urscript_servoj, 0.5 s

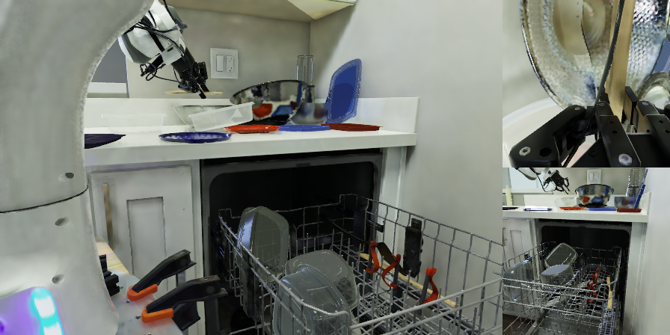R joints 66 49 -16 -61 -26 137 152, 561 691 127, 65 14 -75, 73 16 66, 20. Camera 2 -328 93, 59 78 -20, 80 -60 0
servoj([1.1455, 0.8552, -0.2710, -1.0709, -0.4531, 2.3951, 2.6559])
rq_move(197)

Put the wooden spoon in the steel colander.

servoj([1.1462, 0.9640, -0.3271, -0.9868, -0.3729, 2.4526, 2.6196])
rq_move(244)
